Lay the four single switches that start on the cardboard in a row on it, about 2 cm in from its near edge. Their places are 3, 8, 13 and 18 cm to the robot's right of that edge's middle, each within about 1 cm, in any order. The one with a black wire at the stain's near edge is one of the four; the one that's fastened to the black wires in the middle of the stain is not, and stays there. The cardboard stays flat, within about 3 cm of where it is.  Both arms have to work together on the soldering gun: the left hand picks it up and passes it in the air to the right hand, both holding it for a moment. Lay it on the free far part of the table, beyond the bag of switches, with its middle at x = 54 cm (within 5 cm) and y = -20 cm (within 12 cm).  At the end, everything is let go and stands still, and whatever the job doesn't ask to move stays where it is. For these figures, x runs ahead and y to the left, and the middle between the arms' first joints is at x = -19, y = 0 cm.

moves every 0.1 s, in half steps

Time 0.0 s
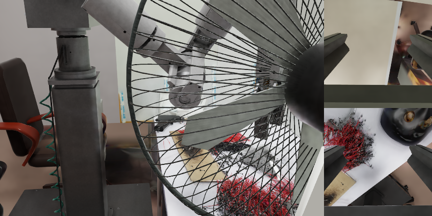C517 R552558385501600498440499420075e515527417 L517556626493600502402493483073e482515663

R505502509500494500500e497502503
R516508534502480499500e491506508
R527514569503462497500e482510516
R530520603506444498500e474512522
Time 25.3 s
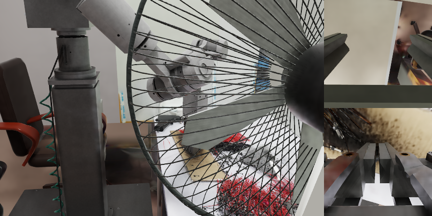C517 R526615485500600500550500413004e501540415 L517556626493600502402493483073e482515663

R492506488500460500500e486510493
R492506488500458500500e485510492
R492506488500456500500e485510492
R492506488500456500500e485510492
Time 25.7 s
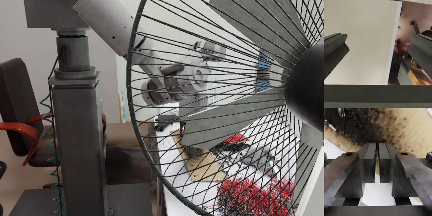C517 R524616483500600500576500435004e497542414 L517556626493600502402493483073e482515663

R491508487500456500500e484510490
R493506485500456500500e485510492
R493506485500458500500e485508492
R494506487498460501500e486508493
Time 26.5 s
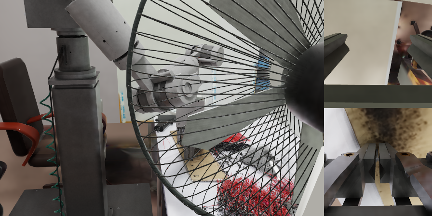C517 R522618478500600500599500487004e492545411 L517556626493600502402493483073e482515663

R498502494500484500500e493504495
R499502496500492500500e496502495
Re499502498
hold
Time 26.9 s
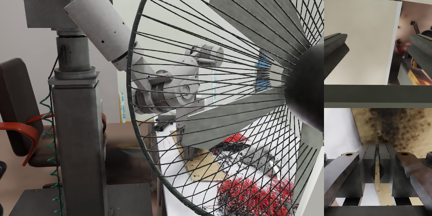C517 R522619477500600500600500493004e491546410 L517556626493600502402493483073e482515663

hold
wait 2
R500500500500500500525
R500500500500500500525
R500500500500500500519
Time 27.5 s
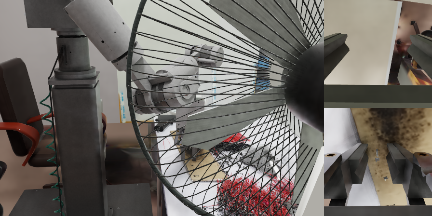C517 R522619477500600500600500493026e491546410 L517556626493600502402493483073e482515663

hold
hold
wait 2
R500482500
R500466500
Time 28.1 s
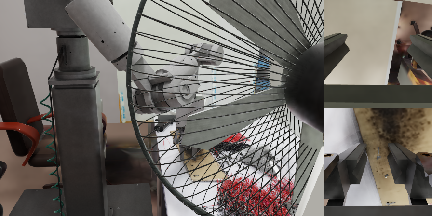C517 R521617477500600500600500493028e491546410 L517556626493600502402493483073e482515663

R500478500
R500494500
hold
hold
R502500490500492500500e501502492
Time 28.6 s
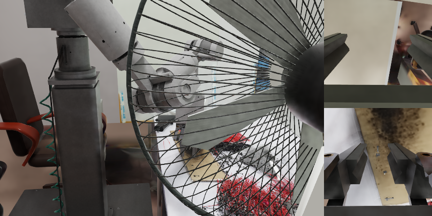C517 R522614476500600500600500495028e492546410 L517556626493600502402493483073e482515663

R506500466500478500500e501506470
R510500447500468500500e499510456
R506500455500476500500e499508464
R503500479500492500500e499504483
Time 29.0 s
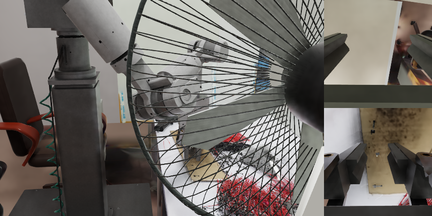C517 R524614468500600500599500511028e492547404 L517556626493600502402493483073e482515663

R500502494
hold
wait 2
R498504501500496500500
R498506501500492500500
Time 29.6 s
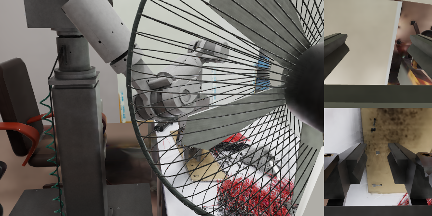C517 R524614468500600500599500514028e492547403 L517556626493600502402493483073e482515663

R498506501500492500500
R501508502500494500500
R501506502500494500500
R500506500
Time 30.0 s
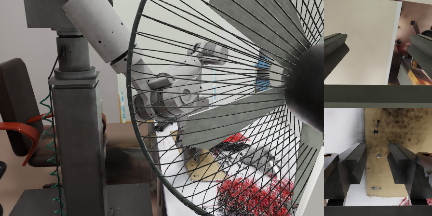C517 R523616468500600500598500518028e492547403 L517556626493600502402493483073e482515663

R498506501500496500500
R500504500500494500500
R500504500
R500504500500496500500
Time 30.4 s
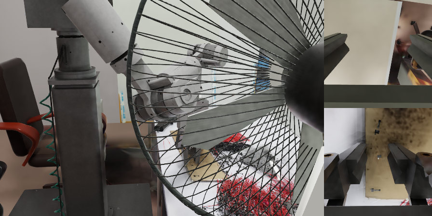C517 R523617468500600500598500522028e492547402 L517556626493600502402493483073e482515663

R500504500
R501504502
R500506500
R500506500
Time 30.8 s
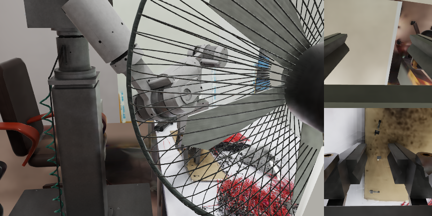C517 R523618468500600500597500523028e492547402 L517556626493600502402493483073e482515663

R500504500
R500504500
R500504500
hold
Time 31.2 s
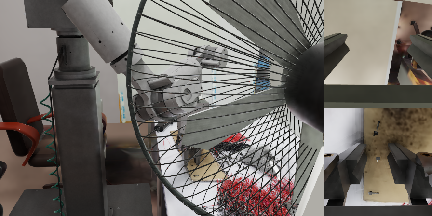C517 R523618469500600500597500523028e492547402 L517556626493600502402493483073e482515663

hold
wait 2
R500500500500500500478
R500500500500500500478
R500500500500500500486
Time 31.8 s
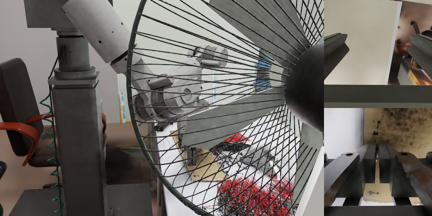C517 R523618469500600500597500523004e492547402 L517556626493600502402493483073e482515663

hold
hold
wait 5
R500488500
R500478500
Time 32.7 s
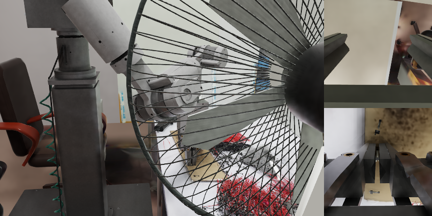C517 R523618468500600500597500523004e492547402 L517556626493600502402493483073e482515663

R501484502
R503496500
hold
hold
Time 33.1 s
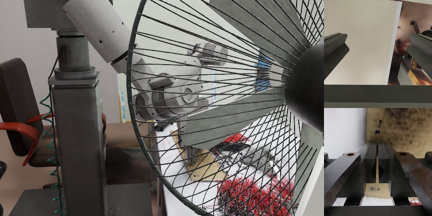C517 R523616468500600500597500523002e493547403 L517556626493600502402493483073e482515663

hold
R500500500500500500518
R500500500500500500518
R500500500500500500513
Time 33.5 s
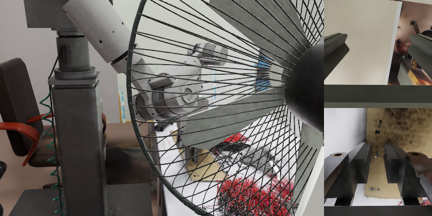C517 R523616468500600500597500523018e493547403 L517556626493600502402493483073e482515663

hold
hold
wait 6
R500502500500510500500
R500504500500518500500
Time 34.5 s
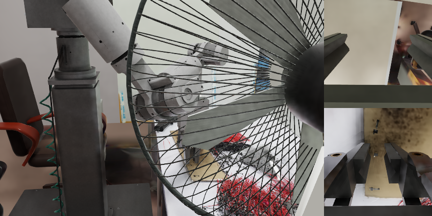C517 R523616468500600500598500519019e492547403 L517556626493600502402493483073e482515663

R500504500500518500500
R499504498500514500500
R500504497500516500500
R502504499500518500500
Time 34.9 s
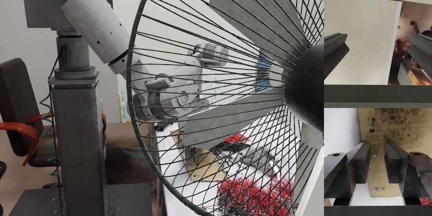C517 R524617468500600500600500506019e491548403 L517556626493600502402493483073e482515663

R500504500500518500500
R500504500500516500500
R500504500500506500500
R500504500
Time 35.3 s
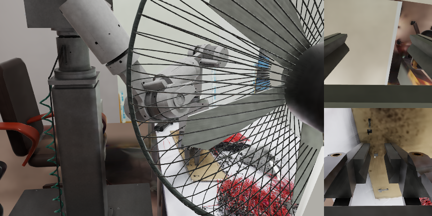C517 R524618468500600500600500497019e489548404 L517556626493600502402493483073e482515663

R500504500
R500504500
R500504500
hold
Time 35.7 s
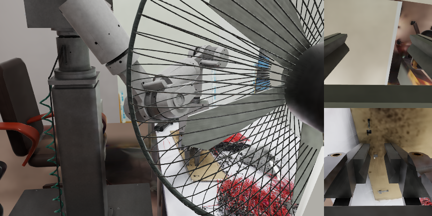C517 R524618468500600500600500497019e489548404 L517556626493600502402493483073e482515663

R500502500
R500504500
R500504500
R500504500
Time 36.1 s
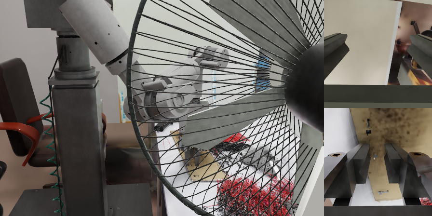C517 R524619468500600500600500497019e489548404 L517556626493600502402493483073e482515663

R500500500
R500500500
R499500498
R499498498
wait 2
R500500500500500500515
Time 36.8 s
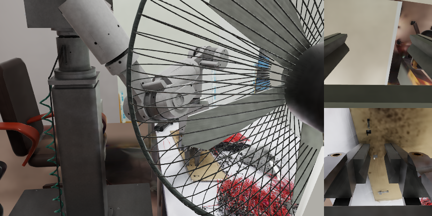C517 R524619468500600500600500497020e489548404 L517556626493600502402493483073e482515663

R500500500500500500515
R500500500500500500512
hold
hold
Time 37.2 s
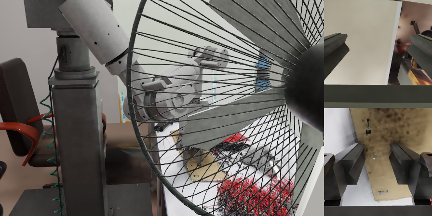C517 R524619468500600500600500497032e489548404 L517556626493600502402493483073e482515663

hold
hold
R498500501
R497500503
R498500504
R498500504
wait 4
R498500501
hold
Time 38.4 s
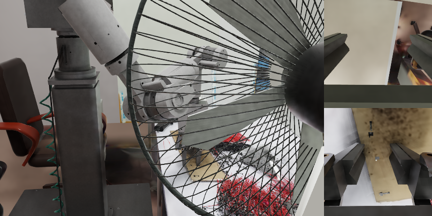C517 R523619469500600501600500497032e488548404 L517556626493600502402493483073e482515663

R498500501500500500473
R498500501500500500473
R500500500500500500482
hold
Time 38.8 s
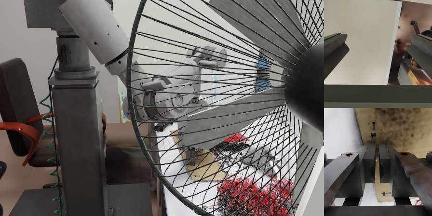C517 R523619469500600500600500497004e488548404 L517556626493600502402493483073e482515663

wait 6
R500496500
R500492500
R500486500
R500484500
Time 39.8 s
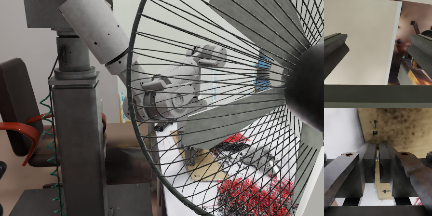C517 R522617468500600500600500498004e488548404 L517556626493600502402493483073e482515663

R500490500
hold
hold
hold
R502506490500494500500e502500490
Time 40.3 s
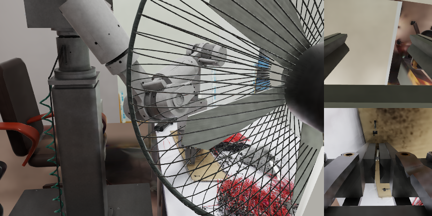C517 R522617468500600500600500498004e489548404 L517556626493600502402493483073e482515663

R507514471500484500500e507502468
R508516467500482500500e509502464
R503508482500492500500e503502482
R499502496
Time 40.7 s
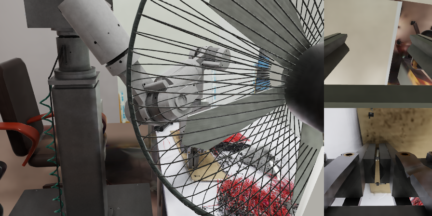C517 R524618464500600500600500506004e490548399 L517556626493600502402493483073e482515663

hold
hold
hold
R500500500500498500525
R500500500500500500525
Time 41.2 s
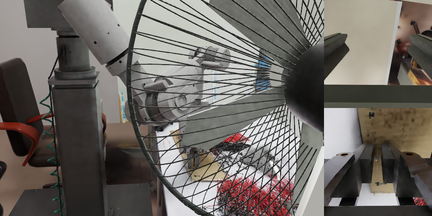C517 R524618464500600500600500507017e490548399 L517556626493600502402493483073e482515663

R500500500500500500519
hold
hold
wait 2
R500482500
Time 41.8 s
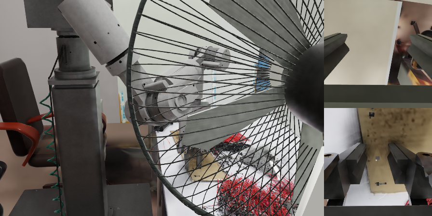C517 R524618463500600500600500507028e490548399 L517556626493600502402493483073e482515663

R500466500
R499480498
R500494500
hold
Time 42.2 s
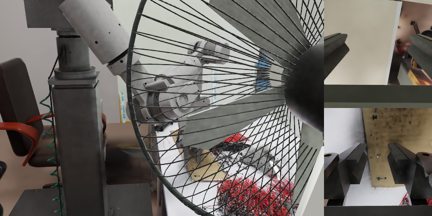C517 R523614464500600500600500508028e491548401 L517556626493600502402493483073e482515663

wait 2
R500502516e502496514
R498504559e507488549
R493502606501498502500e510478586
R487498632e510468607
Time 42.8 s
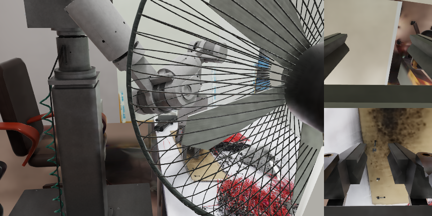C517 R522615478499600500600501508028e492545411 L517556626493600502402493483073e482515663

R480496630500496500500e505462608
R480494606500494497500e500464589
R486494567e498474557
R492496528e498488525
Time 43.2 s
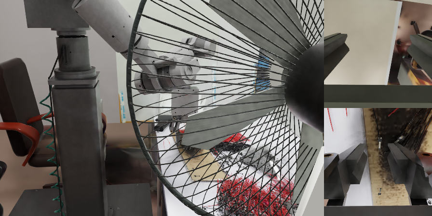C517 R518614497500600501599500510028e493539428 L517556626493600502402493483073e482515663

R500498506
hold
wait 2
R500502500500500500492
R500504500500500500492
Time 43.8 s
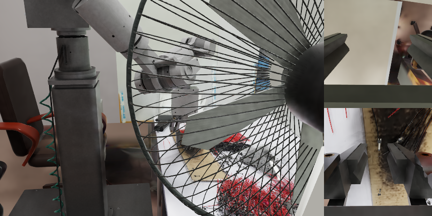C517 R519614498500600501599500510023e493539428 L517556626493600502402493483073e482515663

R500506500500500500494
R500506500
R500504500e519494494
R500504503e522492495
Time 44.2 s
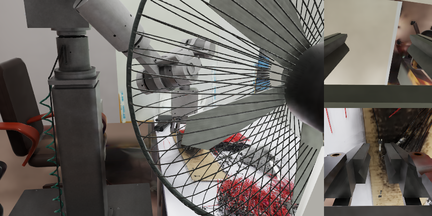C517 R518615498500600500599500510019e494538427 L517556626493600502402493483073e482515663

R501504502500500500500
R501504502
R500506500500502500500
R500506500
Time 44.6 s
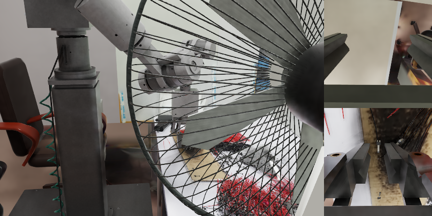C517 R519616498500600501600500509019e495538427 L517556626493600502402493483073e482515663

R501504502e516494497
R501504502e519494497
R503504500500502500500
hold
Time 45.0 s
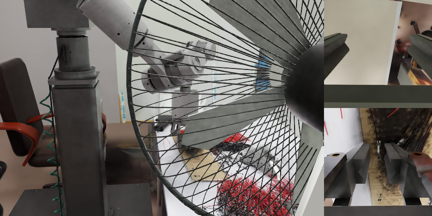C517 R519617498500600500600500509019e497537426 L517556626493600502402493483073e482515663

R500504500
R500506500
R500504500e514494498
R498502501e517494496
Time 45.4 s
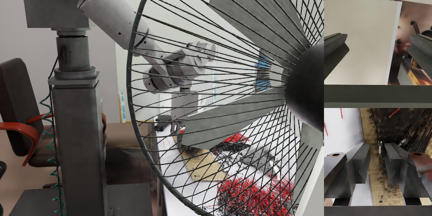C517 R518618498500600500600500508019e498537426 L517556626493600502402493483073e482515663

R503502500
R500504500
hold
R500504500
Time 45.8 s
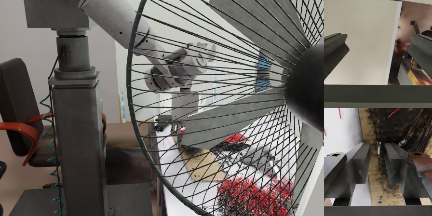C517 R519619498500600500600500508019e499537426 L517556626493600502402493483073e482515663

hold
R500502500e513494500
hold
R500500500
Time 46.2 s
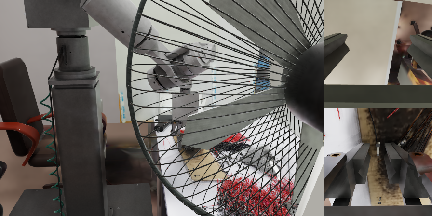C517 R519619498500600501600500508019e500536425 L517556626493600502402493483073e482515663

hold
hold
R500500500500500500487
R500500500500500500487
